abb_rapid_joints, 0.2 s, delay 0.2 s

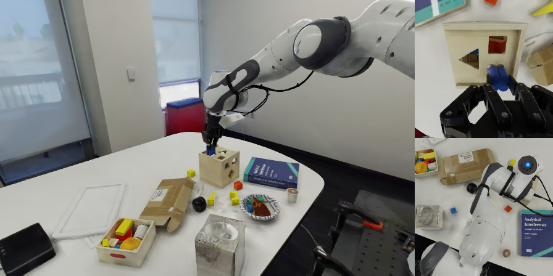R joints -26 65 13 -62 -12 136 -13, 774 -242 174, 17 0 -99, 4 100 0, 36. Camera 153 509 597, 61 -71 -36, -76 -64 -3
MoveAbsJ [-26.4,65.0,13.1,-62.1,-12.4,136.1,-12.7], vmax, fine, tool0;
g_MoveTo 35.7;

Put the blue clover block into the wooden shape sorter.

MoveAbsJ [-26.2,66.3,12.8,-61.5,-12.5,137.1,-12.6], vmax, fine, tool0;
g_MoveTo 0.0;
